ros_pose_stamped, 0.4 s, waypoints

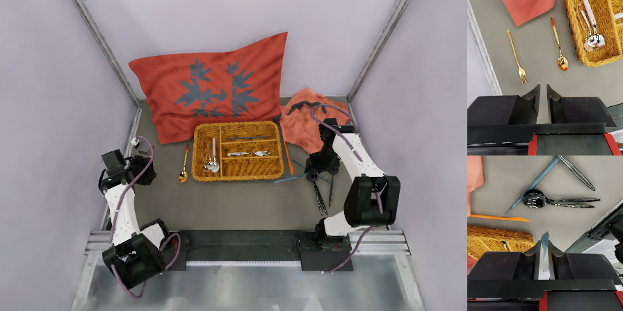R 242 -270 116, -1 0 -100, -97 -24 1, 14. L 236 355 137, 68 -19 -71, -26 -97 1, 15. Camera -165 -2 963, 50 4 -86, 0 -100 -4
right_pose: {position: {x: 0.2417, y: -0.2695, z: 0.1163}, orientation: {x: 0.789, y: -0.615, z: -0.005, w: 0.001}}
right_gripper: {position: 0.0143}
left_pose: {position: {x: 0.2356, y: 0.3548, z: 0.1372}, orientation: {x: 0.917, y: -0.118, z: 0.377, w: 0.054}}
left_gripper: {position: 0.0147}

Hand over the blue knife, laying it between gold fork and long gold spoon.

right_pose: {position: {x: 0.2682, y: -0.1117, z: 0.1148}, orientation: {x: 0.866, y: -0.500, z: -0.006, w: 0.002}}
right_gripper: {position: 0.0000}
left_pose: {position: {x: 0.2114, y: 0.1980, z: 0.1451}, orientation: {x: 0.871, y: -0.284, z: 0.381, w: 0.126}}
left_gripper: {position: 0.0360}
